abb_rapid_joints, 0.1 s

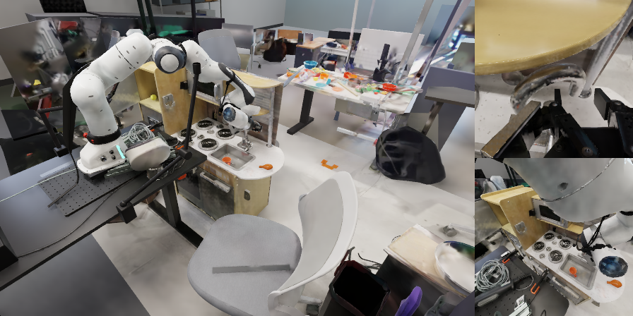R joints -27 58 2 -86 111 153 38, 725 -292 155, 79 11 -60, 18 -98 6, 46. Camera -317 -1081 903, 60 54 -60, 67 -74 1
MoveAbsJ [-27.0,58.2,2.1,-86.1,111.1,153.4,38.3], vmax, fine, tool0;
g_MoveTo 45.9;

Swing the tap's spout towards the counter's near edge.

MoveAbsJ [-26.9,63.5,1.3,-79.9,109.2,149.8,35.5], vmax, fine, tool0;
g_MoveTo 45.8;
